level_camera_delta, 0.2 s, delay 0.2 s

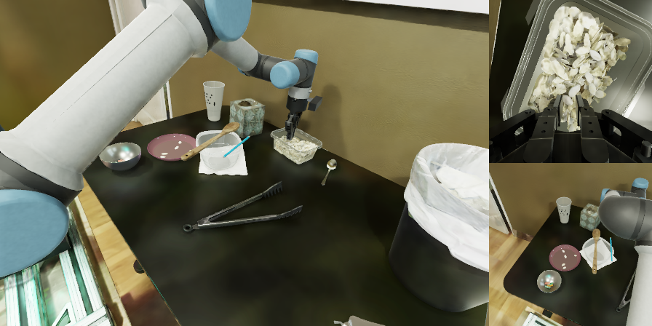R 214 427 835, 0 100 0, -48 0 -88, 17. Camera 501, 4 57 82, 100 -7 0

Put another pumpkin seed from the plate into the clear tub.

R500493501500500500500
